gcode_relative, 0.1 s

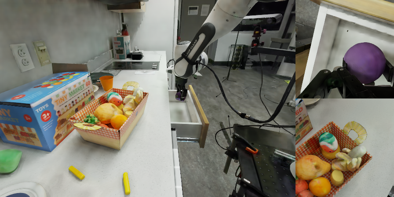R 506 -410 121, -1 -20 -98, -56 81 -16, 58. Camera 375 451 546, 34 -82 -46, -93 -38 -2

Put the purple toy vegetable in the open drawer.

G91 G1 X-0.6 Y0.2 Z-10.1 A0.0 B0.0 C0.0 S17.5
